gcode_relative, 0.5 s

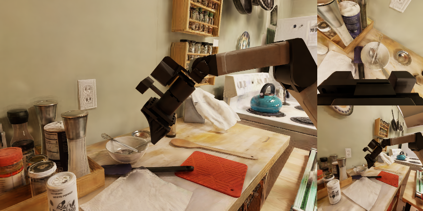R 434 359 101, 55 30 -78, 55 -83 7, 38. Camera 59 759 336, 66 -71 -23, -73 -68 3

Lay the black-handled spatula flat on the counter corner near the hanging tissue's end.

G91 G1 X-25.3 Y-6.9 Z-4.6 A-1.4 B4.6 C4.5 S38.7
